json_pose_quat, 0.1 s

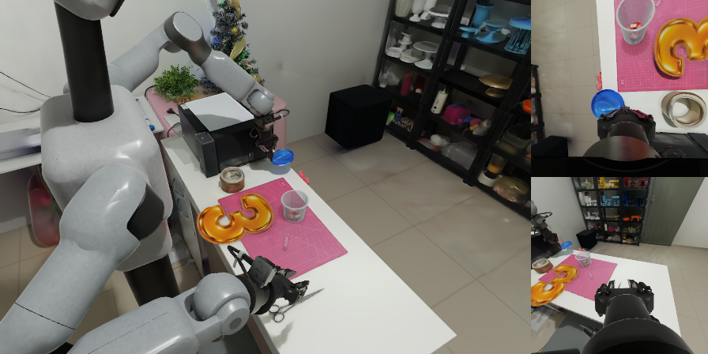R 318 -302 207, 73 27 -62, 34 -94 0, 40. L 570 304 78, 16 -5 -99, -98 5 -17, 1. Camera 20 -681 926, 36 68 -64, 88 -47 0
{"right": {"position": [0.318, -0.302, 0.207], "rotation": [0.076, -0.887, -0.156, -0.427], "gripper": 0.040}, "left": {"position": [0.570, 0.304, 0.078], "rotation": [0.043, -0.684, 0.724, -0.075], "gripper": 0.001}}

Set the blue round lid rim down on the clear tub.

{"right": {"position": [0.339, -0.285, 0.228], "rotation": [0.082, -0.882, -0.176, -0.429], "gripper": 0.032}, "left": {"position": [0.563, 0.286, 0.085], "rotation": [0.056, -0.668, 0.732, -0.120], "gripper": 0.000}}
